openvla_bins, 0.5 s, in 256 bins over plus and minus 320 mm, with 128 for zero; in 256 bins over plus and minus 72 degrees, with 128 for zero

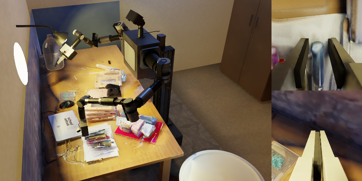R -653 -238 2169, -64 76 -10, -67 -50 55, 0. L -352 326 1795, 0 82 57, -28 -54 79, 18. Base. Head 9 52. Camera 1300, 0 -83 -56

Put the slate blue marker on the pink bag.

128 128 128 128 128 128 0 131 127 129 128 128 128 54 128 128 128 128 128
